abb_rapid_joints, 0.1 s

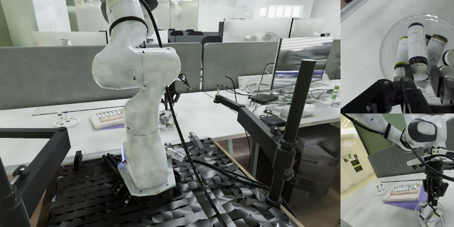R joints 3 42 -33 -104 19 109 0, 446 -236 97, -47 16 -87, 61 77 -18, 21. Camera -618 106 525, 88 -29 -38, -31 -95 0
MoveAbsJ [3.4,42.2,-32.6,-104.5,18.6,109.5,0.2], vmax, fine, tool0;
g_MoveTo 21.0;

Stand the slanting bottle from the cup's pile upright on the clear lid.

MoveAbsJ [4.5,38.1,-34.4,-103.7,15.9,105.3,2.1], vmax, fine, tool0;
g_MoveTo 0.0;
